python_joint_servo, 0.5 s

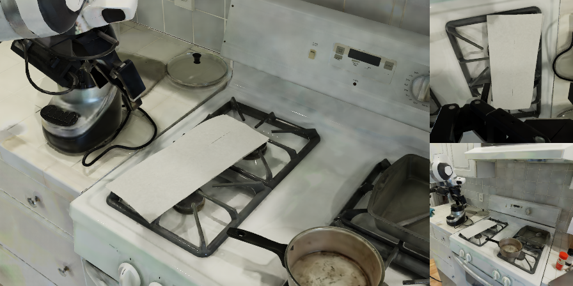R joints 34 -19 9 -139 -9 132 40, 380 322 274, 27 4 -96, -16 99 -1, 85. Camera 66 -388 804, 45 62 -64, 81 -58 0
arm.servo_j([0.592, -0.330, 0.163, -2.418, -0.153, 2.312, 0.704])
arm.gripper.move(0.085)

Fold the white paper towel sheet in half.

arm.servo_j([0.594, -0.327, 0.161, -2.407, -0.148, 2.303, 0.695])
